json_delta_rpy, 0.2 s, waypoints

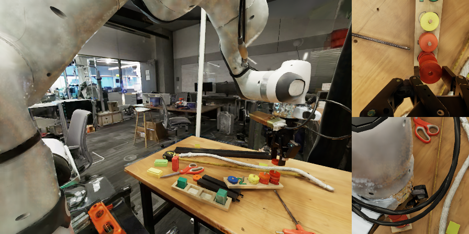R 681 -143 113, -3 5 -100, 58 81 3, 35. Camera 62 -303 398, 63 75 -21, 76 -65 -3

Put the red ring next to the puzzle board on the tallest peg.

{"arm": {"position": {"x": 11.9, "y": 2.4, "z": -16.8}, "rotation": {"roll": 2.0, "pitch": 0.1, "yaw": -0.6}, "grip": 0.00}}
